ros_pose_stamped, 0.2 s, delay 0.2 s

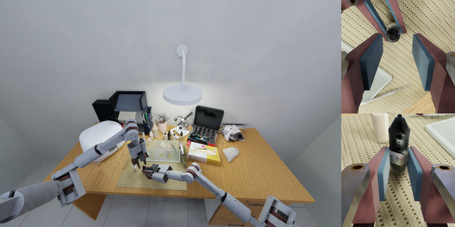R 506 162 30, 41 76 -50, 88 -47 1, 17. L 510 176 89, 0 0 -100, -60 80 0, 30. Base. Camera 110 0 734, 82 0 -57, -1 -100 -1
right_pose: {position: {x: 0.5064, y: 0.1620, z: 0.0305}, orientation: {x: -0.741, y: -0.449, z: -0.429, w: 0.255}}
right_gripper: {position: 0.0173}
left_pose: {position: {x: 0.5098, y: 0.1762, z: 0.0889}, orientation: {x: -0.317, y: 0.948, z: -0.001, w: 0.002}}
left_gripper: {position: 0.0302}
base: {forward: 0.0000, left: 0.0000, turn_left: 0.000}

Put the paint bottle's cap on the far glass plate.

right_pose: {position: {x: 0.5063, y: 0.1620, z: 0.0305}, orientation: {x: -0.741, y: -0.449, z: -0.429, w: 0.255}}
right_gripper: {position: 0.0107}
left_pose: {position: {x: 0.5078, y: 0.1730, z: 0.0856}, orientation: {x: -0.317, y: 0.948, z: -0.003, w: -0.002}}
left_gripper: {position: 0.0310}
